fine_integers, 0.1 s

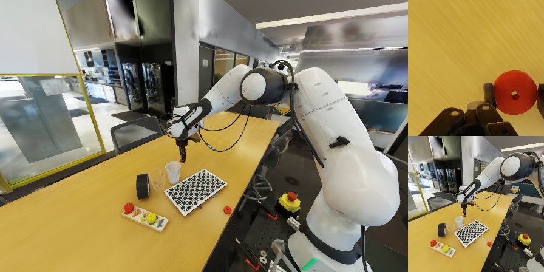R 700 -15 87, 3 -2 -100, -84 54 -3, 36. Camera 108 450 609, 60 -67 -43, -74 -68 3
69969,-1548,8721,-15001,27456,-513,3586

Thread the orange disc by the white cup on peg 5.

65415,515,14939,-15079,27603,-32,0
